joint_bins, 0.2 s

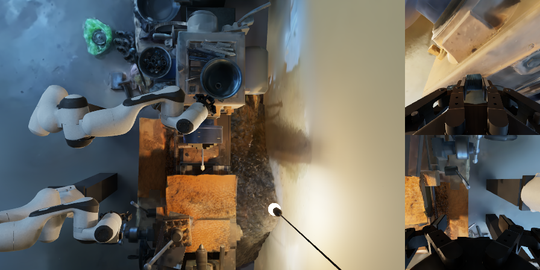R joints 0 -39 -1 -154 0 111 45, 321 -253 309, -5 1 -100, -100 1 5, 85. L joints -27 30 32 -87 14 134 80, 770 310 330, 35 42 -84, -73 69 4, 25. Camera 689 141 1981, 3 0 -100, 100 1 3

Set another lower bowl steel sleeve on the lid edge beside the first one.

128 128 128 128 128 128 128 255 128 129 129 130 127 126 128 1
